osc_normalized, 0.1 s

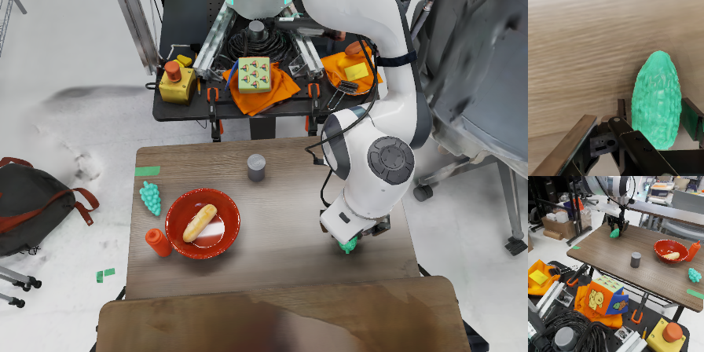R 666 193 22, -2 0 -100, 9 100 0, 53. Camera 949 9 862, -45 0 -89, 1 100 0

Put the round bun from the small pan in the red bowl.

[-0.011, 0.012, 0.033, 0.006, 0.002, -0.001, -0.47]
